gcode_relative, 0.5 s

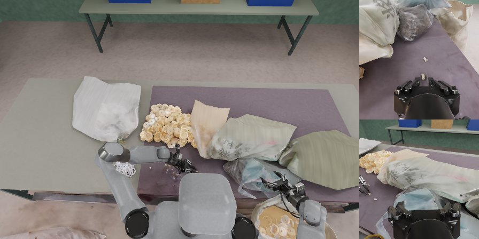R 295 -444 225, 74 31 -60, 39 -92 0, 88. L 375 -52 13, -11 -73 -67, -99 15 0, 18. Camera -83 27 1350, 55 3 -84, 3 -100 -1

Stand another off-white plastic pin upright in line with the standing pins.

T2 G91 G1 X0.2 Y-2.8 Z-1.3 A-0.1 B-0.1 C-0.2 S0.4
